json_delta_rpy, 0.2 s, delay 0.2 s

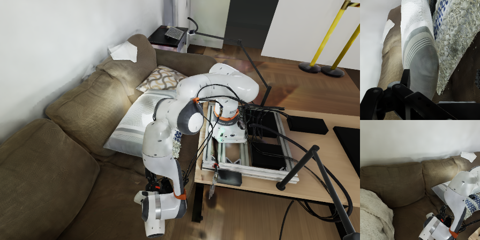R 355 257 208, 35 -93 -12, -22 4 -97, 88. Camera 107 732 1105, 13 -69 -71, -98 -18 0

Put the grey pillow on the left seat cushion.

{"arm": {"position": {"x": 0.3, "y": -0.4, "z": -5.2}, "rotation": {"roll": -1.5, "pitch": -0.4, "yaw": 0.1}}}
